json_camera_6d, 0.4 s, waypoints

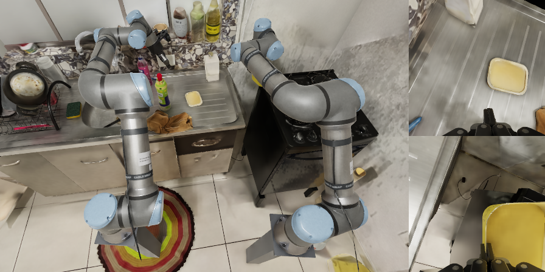R 295 -341 1244, 12 49 86, 85 -51 17, 3. L -203 -399 1262, 40 50 77, 48 60 -64, 1. Camera 1159, 1 -56 -83
{"right": {"position": [0.295, -0.341, 1.244], "rotation": [-0.519, -0.709, 0.477, 0.846, -0.507, 0.167], "gripper": 0.003}, "left": {"position": [-0.203, -0.399, 1.262], "rotation": [0.783, -0.622, 0.000, 0.476, 0.600, -0.643], "gripper": 0.001}}

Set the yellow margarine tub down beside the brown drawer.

{"right": {"position": [0.088, -0.305, 1.340], "rotation": [-0.708, -0.587, 0.392, 0.699, -0.663, 0.269], "gripper": 0.000}, "left": {"position": [-0.203, -0.399, 1.262], "rotation": [0.783, -0.622, 0.000, 0.476, 0.599, -0.644], "gripper": 0.000}}
